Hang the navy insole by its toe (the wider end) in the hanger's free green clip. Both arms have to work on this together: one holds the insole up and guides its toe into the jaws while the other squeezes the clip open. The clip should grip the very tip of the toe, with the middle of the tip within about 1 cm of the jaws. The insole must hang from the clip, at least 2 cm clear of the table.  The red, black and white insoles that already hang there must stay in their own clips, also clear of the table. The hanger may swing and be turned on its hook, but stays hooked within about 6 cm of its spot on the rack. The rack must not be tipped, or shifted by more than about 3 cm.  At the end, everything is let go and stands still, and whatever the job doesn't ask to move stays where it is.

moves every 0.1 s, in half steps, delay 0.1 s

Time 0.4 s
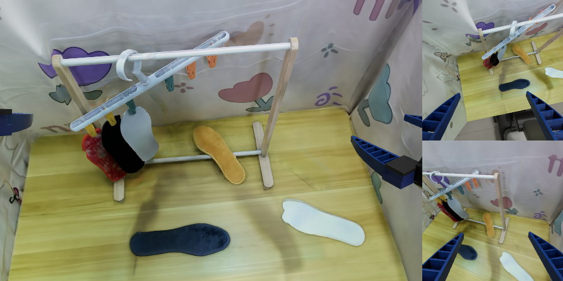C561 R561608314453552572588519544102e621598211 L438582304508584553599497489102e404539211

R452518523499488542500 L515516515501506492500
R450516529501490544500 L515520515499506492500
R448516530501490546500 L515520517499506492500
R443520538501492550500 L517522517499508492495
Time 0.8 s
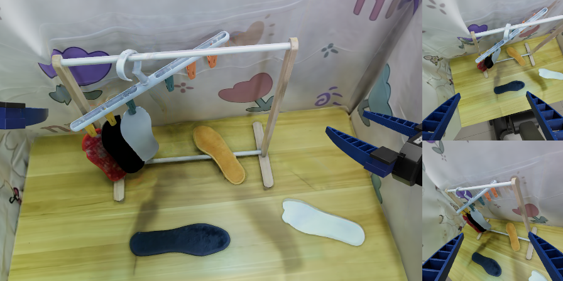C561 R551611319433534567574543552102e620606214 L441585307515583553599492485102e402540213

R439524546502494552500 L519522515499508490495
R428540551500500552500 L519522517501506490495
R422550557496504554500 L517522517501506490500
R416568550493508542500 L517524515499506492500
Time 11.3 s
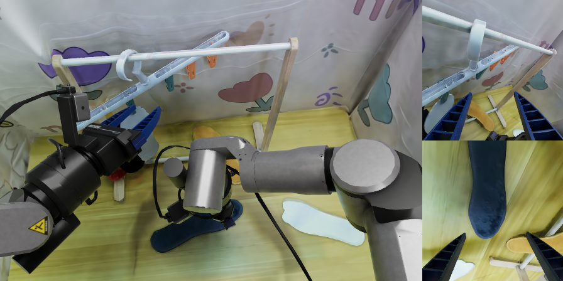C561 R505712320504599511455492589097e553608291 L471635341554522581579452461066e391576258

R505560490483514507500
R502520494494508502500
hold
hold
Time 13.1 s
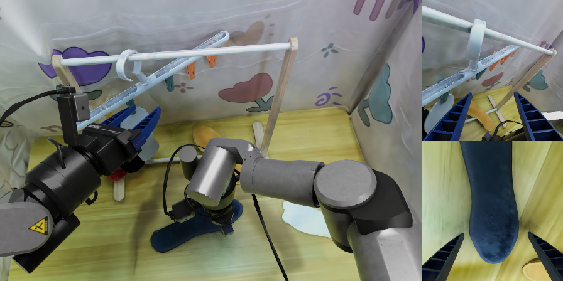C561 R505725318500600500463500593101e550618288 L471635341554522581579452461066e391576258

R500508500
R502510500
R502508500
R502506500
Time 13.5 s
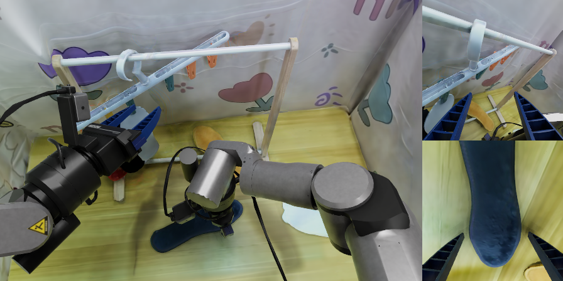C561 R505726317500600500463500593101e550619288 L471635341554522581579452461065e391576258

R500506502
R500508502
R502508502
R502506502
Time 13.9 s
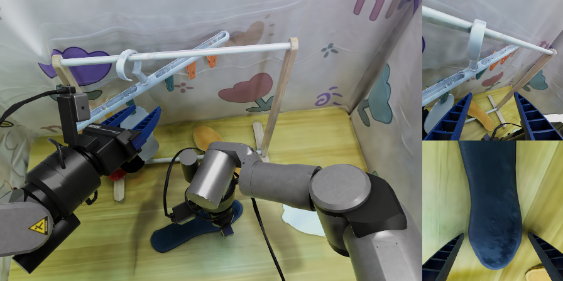C561 R505728318500600500463500593101e549620287 L471635341554522581579452461065e391576258

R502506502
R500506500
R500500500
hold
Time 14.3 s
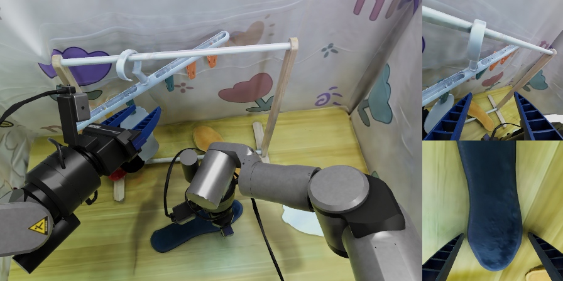C561 R505728318500600500463500593101e549620287 L471635341554522581579452461065e391576258

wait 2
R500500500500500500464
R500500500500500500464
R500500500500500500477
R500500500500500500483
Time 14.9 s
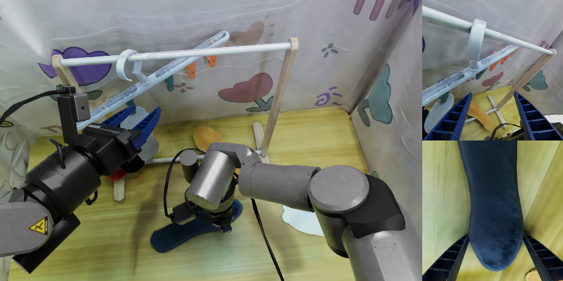C561 R505728318500600500463500593082e549619287 L471635341554522581579452461065e391576258

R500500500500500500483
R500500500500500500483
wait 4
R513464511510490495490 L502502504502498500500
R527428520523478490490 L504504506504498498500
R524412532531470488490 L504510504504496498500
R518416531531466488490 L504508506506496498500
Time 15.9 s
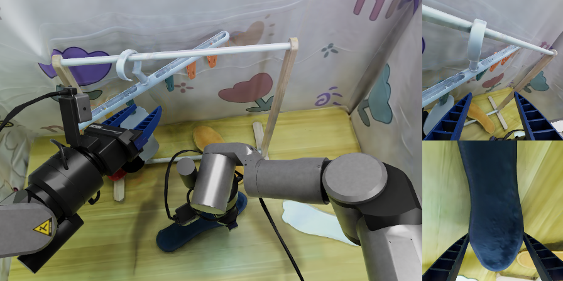C561 R509719320505599512454492589082e554613290 L471635342553520583579453461065e392577260

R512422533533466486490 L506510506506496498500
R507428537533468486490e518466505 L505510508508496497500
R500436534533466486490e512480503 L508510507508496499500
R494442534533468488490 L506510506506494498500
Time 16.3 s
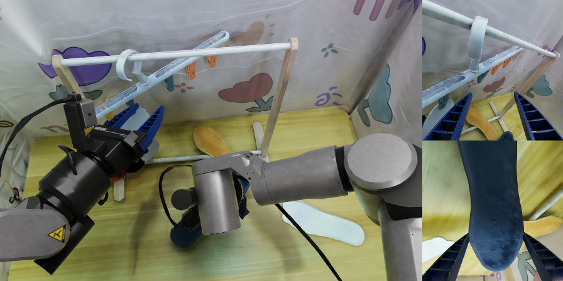C561 R511704328509592537433478571082e557603292 L472637344550514585580454461065e395581264

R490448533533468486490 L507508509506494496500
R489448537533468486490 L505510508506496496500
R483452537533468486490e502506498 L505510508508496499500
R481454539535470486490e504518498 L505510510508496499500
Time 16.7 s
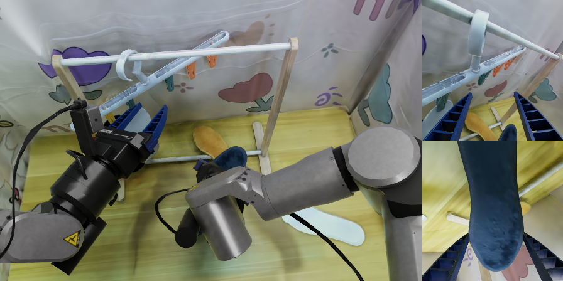C561 R509693336506579561416471546082e557600292 L473639346547509588581455462065e398585268

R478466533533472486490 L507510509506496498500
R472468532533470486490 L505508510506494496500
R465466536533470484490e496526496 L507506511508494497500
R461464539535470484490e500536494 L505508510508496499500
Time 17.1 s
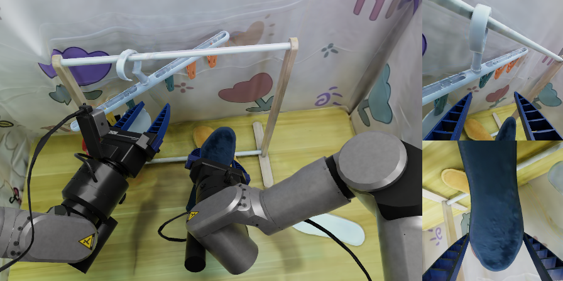C561 R504684344497560580406472518082e556603292 L474641348543503590582456462065e401590271

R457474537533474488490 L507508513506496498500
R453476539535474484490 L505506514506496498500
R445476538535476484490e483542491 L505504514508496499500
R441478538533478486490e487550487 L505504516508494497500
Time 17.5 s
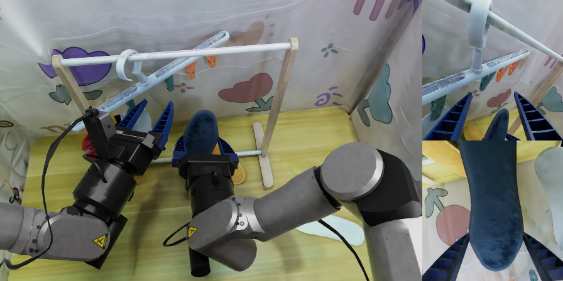C561 R493677352484538591402482491082e553608291 L475642350541498591582458462065e404595274

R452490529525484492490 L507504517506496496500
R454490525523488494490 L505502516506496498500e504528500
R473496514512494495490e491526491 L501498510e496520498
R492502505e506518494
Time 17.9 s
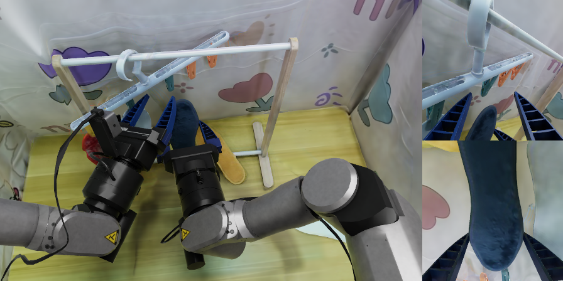C561 R483674358475523594403491477082e549615289 L476643354538493592583459463065e407599276

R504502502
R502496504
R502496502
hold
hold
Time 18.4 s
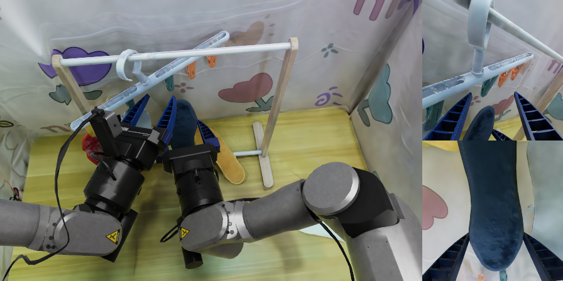C561 R483675358475523594403492477082e549617288 L476643354537493592583458463065e407600276

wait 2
L507498519
L515498537
L522492552498500498500
L526490558
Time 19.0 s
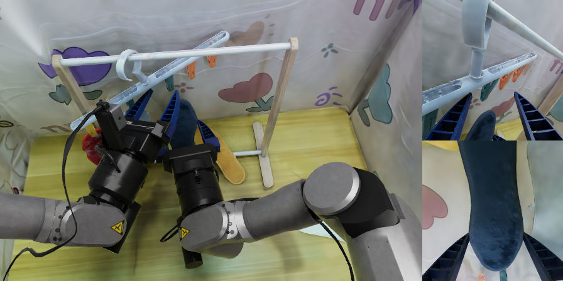C561 R483674358475523594403492477082e550617288 L478643359538494592583458463065e409601277

L521488546
L514494531e510514503
L507498519e500516498
L503500510
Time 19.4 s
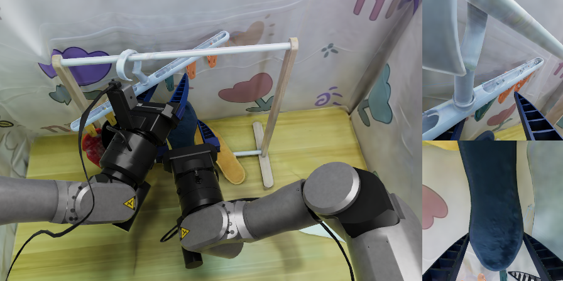C561 R483674358475523594403492477082e550617288 L481642367538493592583458463065e413602279

L504500504500500500460
L502500500500500500460
L500500500500500500460
L500500500500500500468
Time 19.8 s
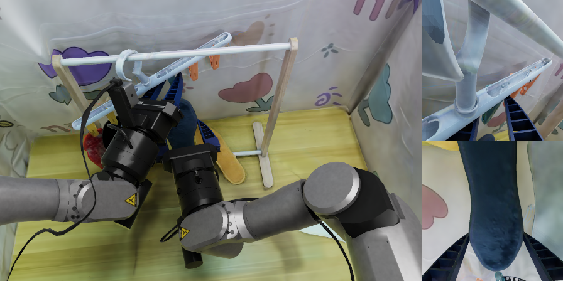C561 R483674358475523594403492477082e550617288 L482642368538493592583458463028e413603279

L500500500500500500476
L500500500500500500477
L500500500500500500477
hold
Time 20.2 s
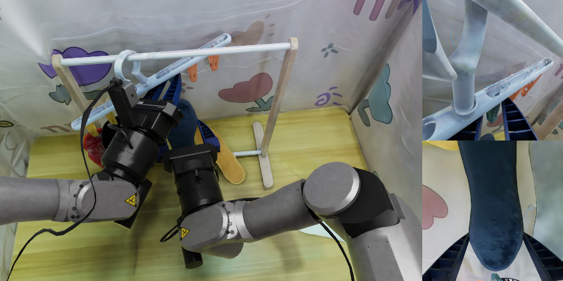C561 R483674358475523594403492477082e550617288 L482642368538493592583458463024e413602279

hold
L498502502492492505490
L494502502483486511490
L498496498479484513478
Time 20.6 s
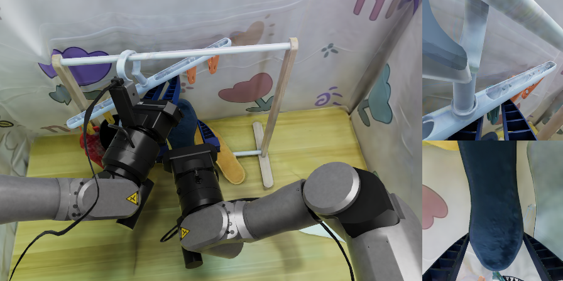C561 R483674358475523594403492477082e550617288 L481643368534499594586459469022e413601279

L496496500477482516479e508462505
L500494500477484514480e512466505
L498494502479486511481
L502494502492494505490
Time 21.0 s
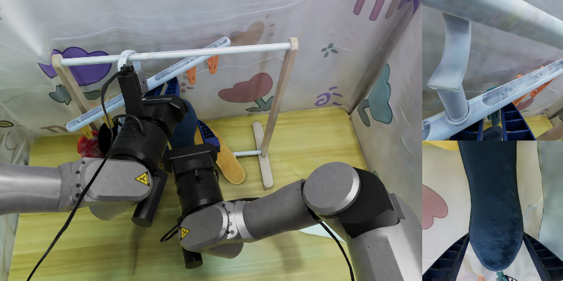C561 R483674358475523594403492477082e550617288 L479644368520520596593466487020e415594280

L506490500
hold
hold
hold
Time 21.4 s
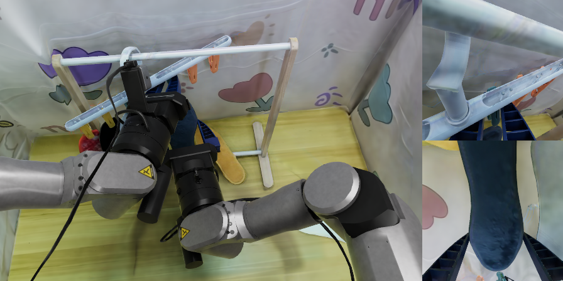C561 R483674358475523594403492477082e550617288 L480643368519522596594467489020e417591280

R498496502
R498492502
R498490504
R498490504e508504499
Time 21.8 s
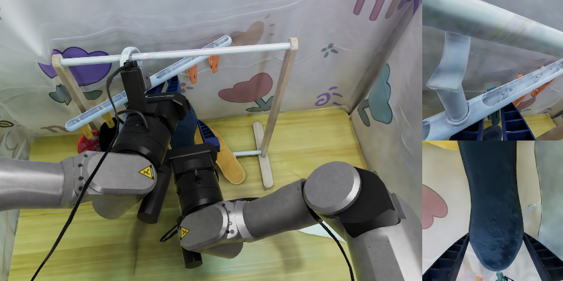C561 R483674358476523594403492477082e550617288 L480643368519521596594467489020e417592280

R496490504e508504499
R498494502
R498492502
R498492502
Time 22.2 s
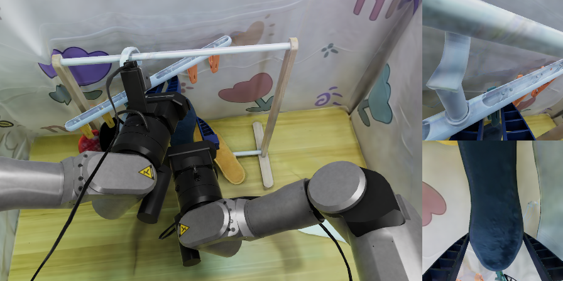C561 R482672359476523594403492477082e551617288 L480643368519521596594467489019e417592280

R496490502
R496490502
R496488504
R498490504
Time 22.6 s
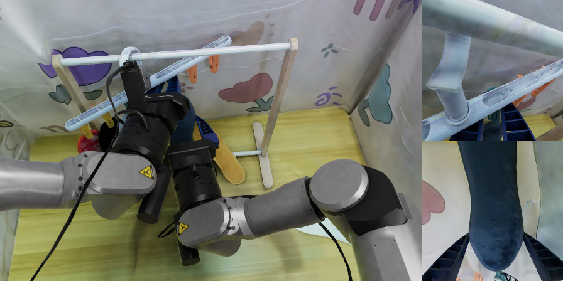C561 R482671359475523594403492477082e551616289 L480643368519521596594467489019e416592280

R498490504
R496490504
R496486504
R496490502
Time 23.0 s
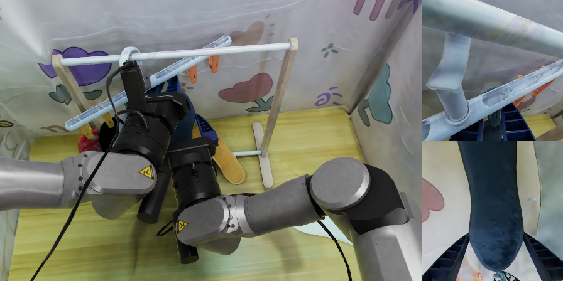C561 R482669360476523594403492477082e551615289 L480643368519521596594467489019e416592280

R498494502
hold
hold
hold
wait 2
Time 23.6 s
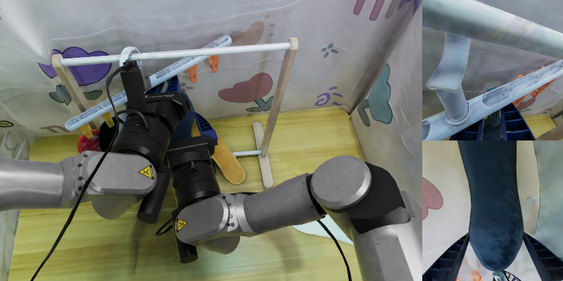C561 R481668360475523594403492477082e551615289 L480643368519521596594467489019e416591280

hold
hold
L500500500500500500523
L500500500500500500523
L500500500500500500517
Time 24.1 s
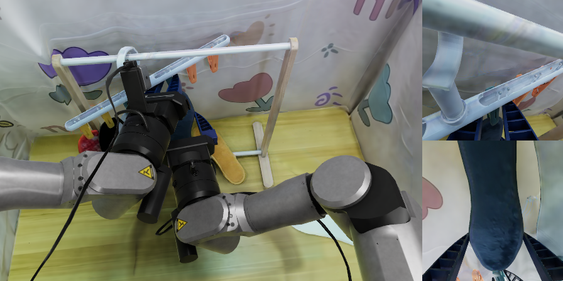C561 R481668360475523594403492477082e551615289 L480643368519521596594467489031e416591280

hold
hold
hold
hold
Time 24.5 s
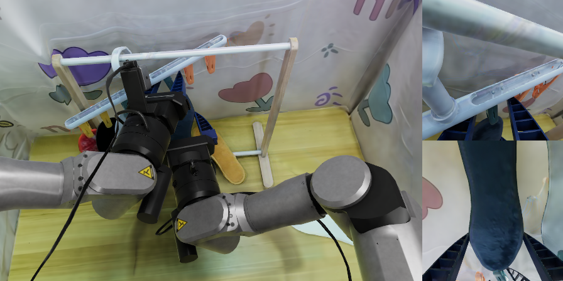C561 R481668360475523594403492477082e551615289 L480643368519521596594467489040e416591280

L496494476
L490488449
L484488435502504498500
L479492432506506496500
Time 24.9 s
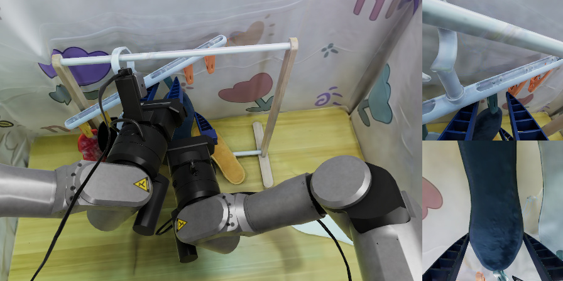C561 R481668360475523594403492477082e551615289 L478641362519520596593466489040e413591279

L466502436513510491500
L460508437517516487500
L450516438517516489500
L454514439517516489500
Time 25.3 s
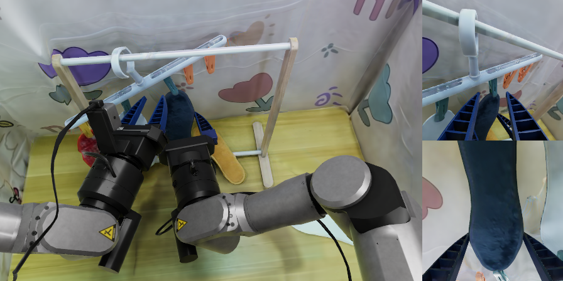C561 R481668360475523594403492477082e551615289 L472639349530506595589461475040e402593272

L470514464508508495500
L487512489
hold
hold
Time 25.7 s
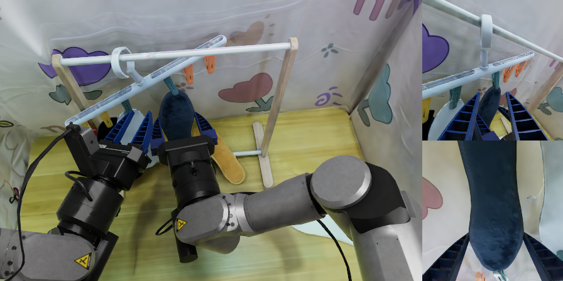C561 R481668360475523594403492477082e551615289 L467641343535500594586460468040e396597267

hold
R500500500500500500520
R500500500500500500520
R500500500500500500515
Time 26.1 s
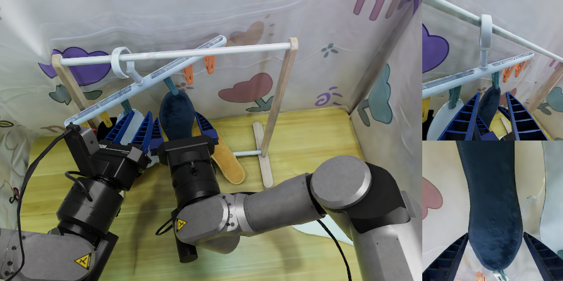C561 R481668360475523594403492477093e551615289 L467641343535500594586460468040e396597267

hold
hold
hold
hold
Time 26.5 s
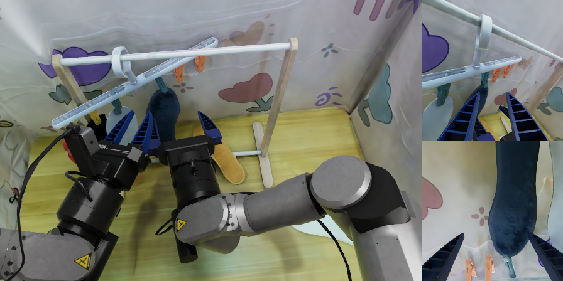C561 R481668360475523594403492477101e551615289 L467640342535500594586460468040e396597267

R503498486
R506494472
R512486445
R519480425
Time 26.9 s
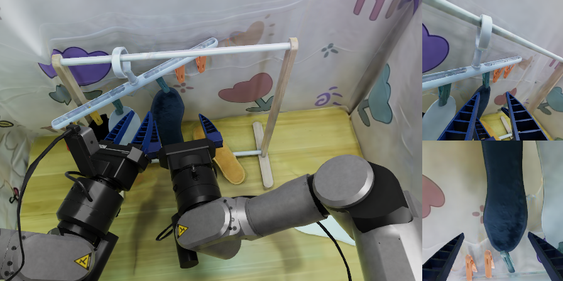C561 R482666356476522594403492477101e552614289 L467641342535500594586460468040e396597267

R518480417
R518480417
R509492451
R501502484
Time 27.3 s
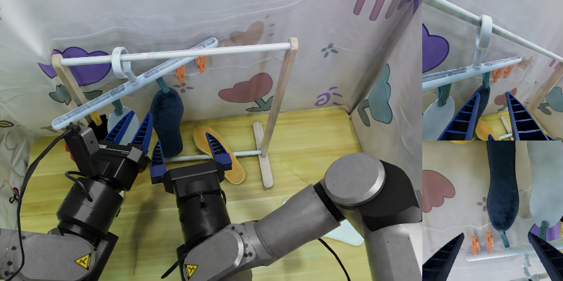C561 R486662341476522594403492477101e555614290 L467641342535500594586460468040e396597267

Re496494502
hold
hold
hold
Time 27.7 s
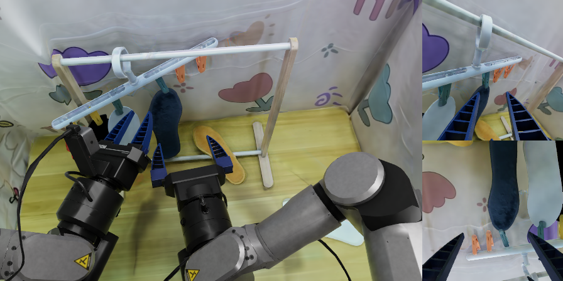C561 R486662340476523594403492477101e555613290 L467641342535500594586460468040e396597267

hold
hold
hold
hold
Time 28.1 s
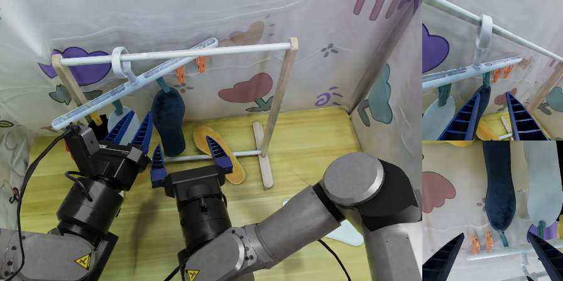C561 R486662340475523594403492477101e555613290 L467641342535500594586460468040e396597267

hold
hold
hold
hold
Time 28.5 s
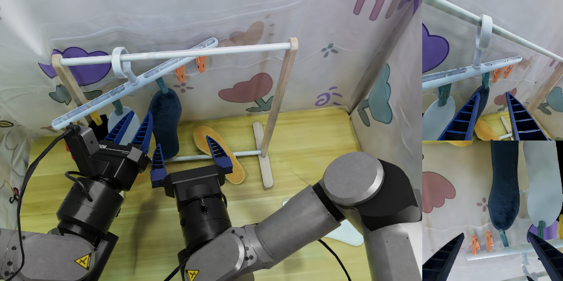C561 R486662340475523594403492477101e555613290 L467641342535500594586460468040e396597267

hold
hold
hold
hold
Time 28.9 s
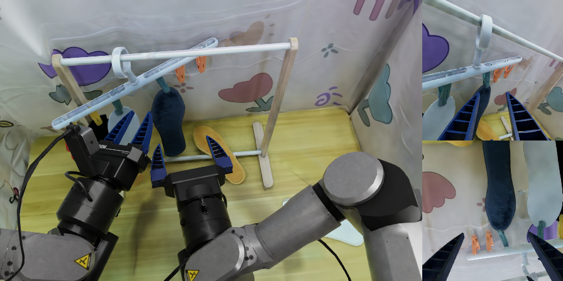C561 R486662340475523594403492477101e555613290 L467641342535500594586460468040e396597267

hold
hold
hold
hold
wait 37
done
